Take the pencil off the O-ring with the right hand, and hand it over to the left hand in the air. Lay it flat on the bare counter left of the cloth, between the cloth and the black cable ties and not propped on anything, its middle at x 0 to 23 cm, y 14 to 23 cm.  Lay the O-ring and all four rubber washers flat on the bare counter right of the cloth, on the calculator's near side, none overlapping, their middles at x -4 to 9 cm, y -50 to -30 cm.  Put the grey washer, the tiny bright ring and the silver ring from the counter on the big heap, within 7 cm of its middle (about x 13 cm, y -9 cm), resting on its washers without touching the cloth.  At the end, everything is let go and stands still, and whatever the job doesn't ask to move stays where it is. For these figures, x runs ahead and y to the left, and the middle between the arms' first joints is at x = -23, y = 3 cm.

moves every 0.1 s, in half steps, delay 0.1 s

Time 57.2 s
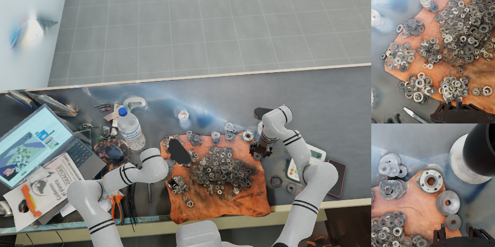C561 R574778359500600500599500484045e596704312 L482762327507599514560507420015e428695299

R500524502
R500516500
R500510498
R500506498500500500479
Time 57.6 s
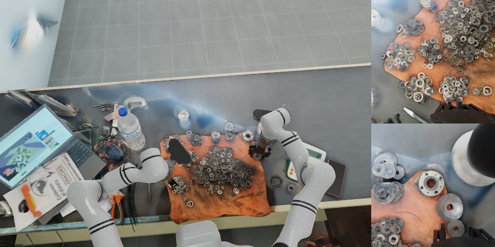C561 R574781359500600500599500484045e595706312 L482762327507599514560507420015e428695299

R502504500500500500479
R502504498500500500487
R502502498500500500493
R502496498500500500493
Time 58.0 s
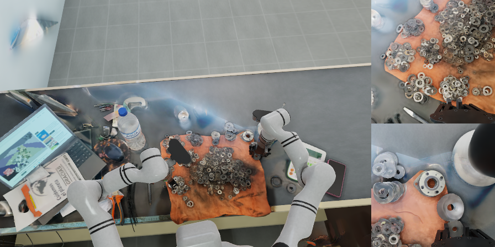C561 R574781359500600500599500484031e596706312 L482762327507599514560507420015e428695299

R502488498500500500493
R502462500
R498438502
R498454504
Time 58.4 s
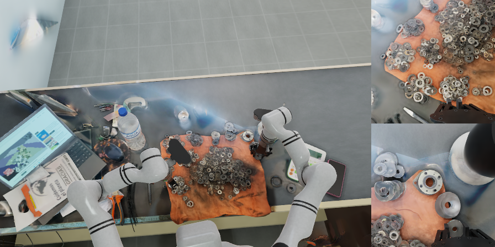C561 R574775359500600500599499484031e595704312 L482762327507599514560507420015e428695299

R498484502
hold
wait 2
R519494479500508500490
R543490459500516500490
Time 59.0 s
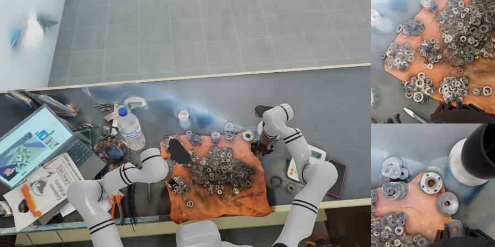C561 R575773358500600500598500482031e597702311 L482762327507599514560507420015e428695299

R559490450498518500490
R538494468500510500490
R536496468500510500490
R543496459500514500490
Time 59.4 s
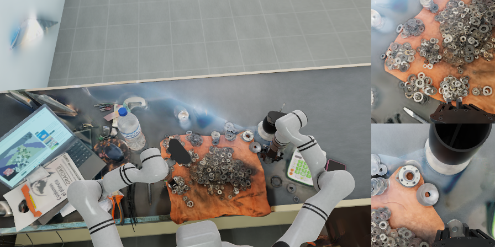C561 R583771350499600500596501473031e607701304 L482762327507599514560507420015e428695299

R559496450500518498490
R538498466500512500490
R538500468500512500490
R543500459500516500490
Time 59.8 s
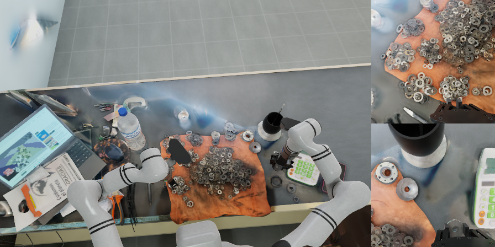C561 R591771342499600500593501463031e615700296 L482762327507599514560507420015e428695299

R558500448500518498490
R536500468500510500490
R538500468500512500490
R543500459500516500490
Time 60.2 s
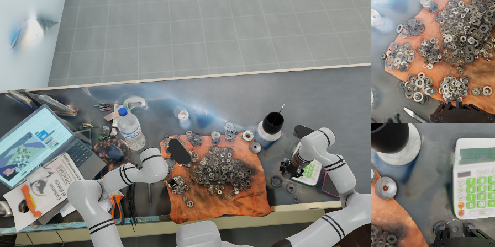C561 R600771334499600501589501454031e622699287 L482762327507599514560507420015e428695299

R558502446498518498490
R536500466500512500490
R538502466500512498490
R543504459500514500490
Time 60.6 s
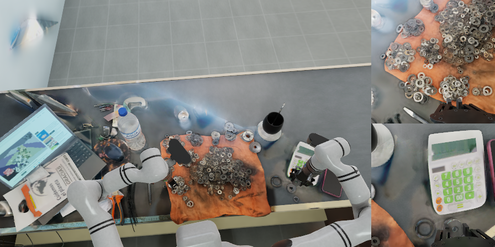C561 R608771326499600501584501446031e626696277 L482762327507599514560507420015e428695299

R551506449498518500490
R536504466500512500490
R523518479500510498490
R513530487500510500490
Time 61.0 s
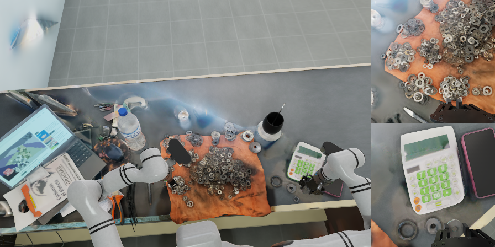C561 R616772319500600500578500438031e629695268 L482762327507599514560507420015e428695299

R511530489500508500490
R509526491500508500490
R507520492500506500490
R507516492
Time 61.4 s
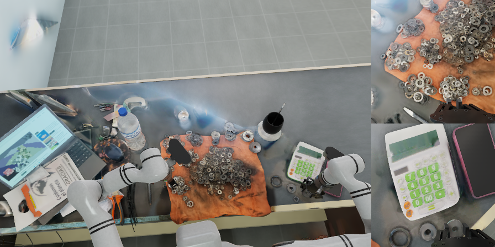C561 R618778317500600500575500434031e629697266 L482762327507599514560507420015e428695299

R504514494500504500490
R504514496
R504514496500504500490
R502508496
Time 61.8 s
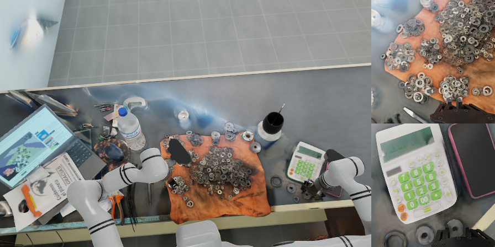C561 R619780316500600500573500432031e630698264 L482762327507599514560507420015e428695299

R500506498
R500508500
R500506500500500500514
R500502500500500500511
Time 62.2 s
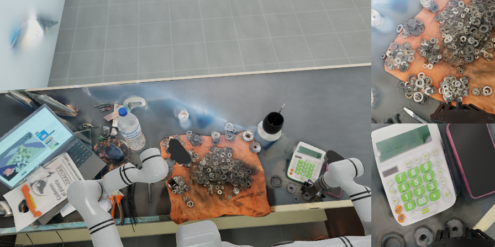C561 R619781316500600500573500431033e630699264 L482762327507599514560507420015e428695299

R500500502500500500507
hold
hold
hold
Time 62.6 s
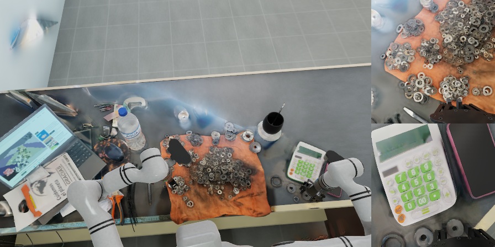C561 R619781316500600500573500432041e629698266 L482762327507599514560507420015e428695299

hold
R489462511500492500500
R478424523500484500500
R465440546502482500500
R456474555502486500500
R450488557502486500500
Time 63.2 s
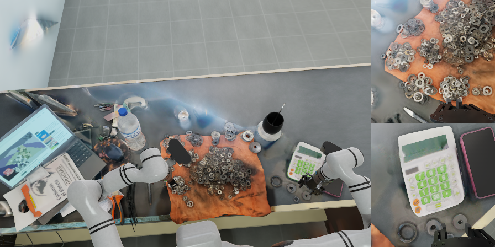C561 R613772322500600499579500439041e627696273 L482762327507599514560507420015e428695299

R448492559502484500521
R448496559500484500521
R446498559500486502512
R446496559502486502500
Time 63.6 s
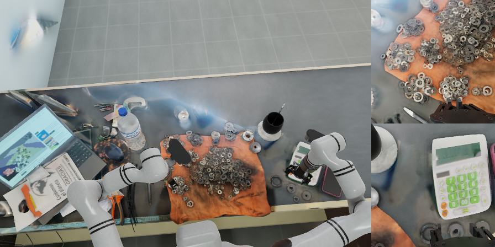C561 R604771334500600499585499447060e622698286 L482762327507599514560507420015e428695299

R446498557502486500500
R446498557502486500500
R446498557500484502500
R446498555500484502500
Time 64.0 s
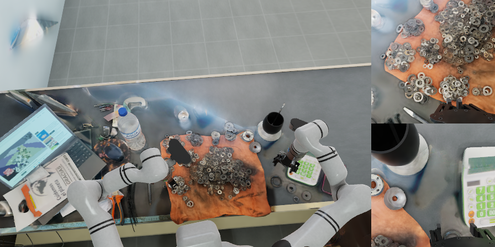C561 R594771345500600500590500456060e613700298 L482762327507599514560507420015e428695299

R444500554500486500500
R446504555500486500500
R446506555500486502500
R451506551502488502500
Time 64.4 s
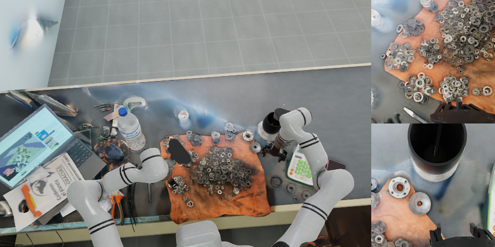C561 R584772356500600499594499465060e602701308 L482762327507599514560507420015e428695299

R466504532502492500500
R472506524500494500500
R476508526500494500500
R472508526500494502500
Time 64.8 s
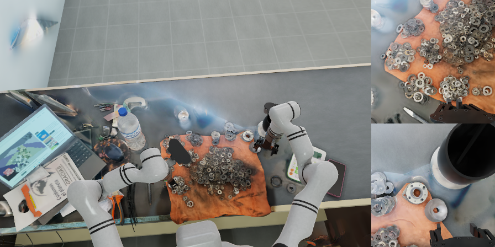C561 R578773362500600500595500470060e593701313 L482762327507599514560507420015e428695299

R479506519
R483504515500496500500
R487504513
R487504513
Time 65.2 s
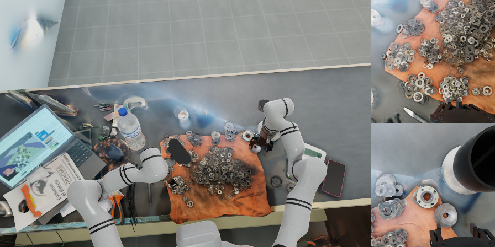C561 R575774366500600500596500473060e586700315 L482762327507599514560507420015e428695299

R489504511500498500500
R489502511500496500500
R489502511
R491502507
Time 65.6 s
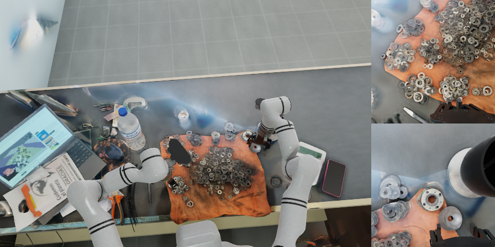C561 R573775368500600499597500474060e582700317 L482762327507599514560507420015e428695299

R494502504e502504500
R500500500
hold
hold
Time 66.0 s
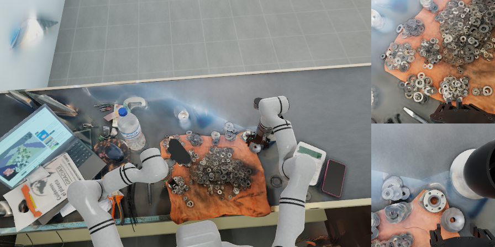C561 R573775368500600499597500475060e580700317 L482762327507599514560507420015e428695299

hold
hold
R499516508
R503534514
R501532510e490516503
